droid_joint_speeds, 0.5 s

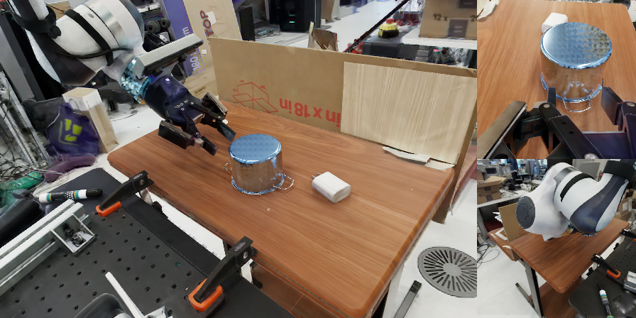R joints 23 35 8 -121 -63 107 -21, 485 65 57, 16 -85 -51, -98 -17 -2, 50. Camera 174 -361 358, 53 65 -55, 72 -68 -12

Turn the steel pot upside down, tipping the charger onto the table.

[0.01, -0.13, 0.02, -0.02, 0.06, -0.06, -0.09, 0.43]
